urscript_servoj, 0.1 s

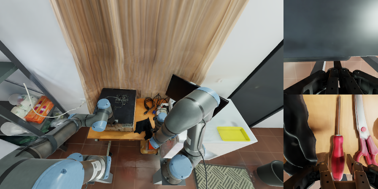R joints -53 -109 -153 -8 90 30, 311 -238 24, -1 0 -100, 11 -99 0, 39. L joints -91 -77 -141 -52 90 -1, 307 168 185, 0 0 -100, -3 -100 0, 1. Camera -108 -61 1075, 65 -2 -76, 1 -100 3
servoj([-0.9263, -1.9085, -2.6685, -0.1383, 1.5748, 0.5228]) # right
rq_move(143) # right
servoj([-1.5966, -1.3407, -2.4661, -0.9044, 1.5730, -0.0143]) # left
rq_move(252) # left

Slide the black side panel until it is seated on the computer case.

servoj([-0.9233, -1.9036, -2.6704, -0.1379, 1.5703, 0.5292]) # right
rq_move(255) # right
servoj([-1.5840, -1.2187, -2.4552, -1.0362, 1.5733, -0.0022]) # left
rq_move(254) # left
